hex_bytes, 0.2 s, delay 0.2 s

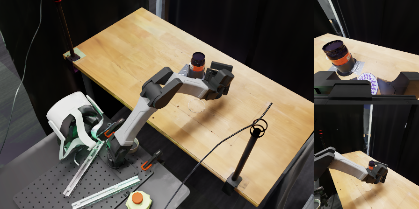R 275 1085 983, 22 42 88, 96 6 -27, 63. Camera 1137, 0 78 62, 100 0 0

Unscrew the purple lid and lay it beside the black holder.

78281182A7F580880EB02
